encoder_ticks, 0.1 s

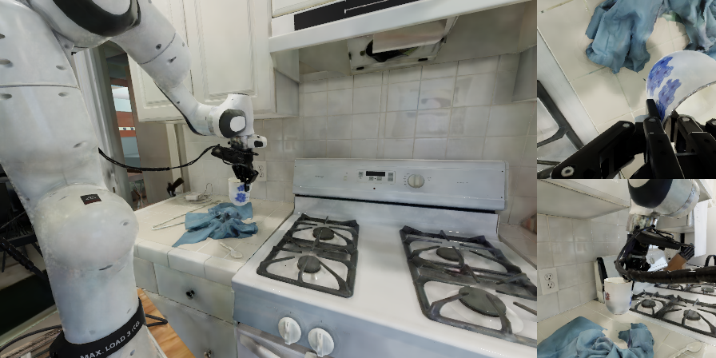R joints 2 -7 14 -134 11 138 12, 510 170 174, 15 16 -98, 2 99 16, 6. Camera -41 -458 396, 72 66 -22, 67 -74 -4
2074,1965,2207,523,2173,3616,2180,6

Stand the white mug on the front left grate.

2036,1910,2196,479,2143,3598,2298,0
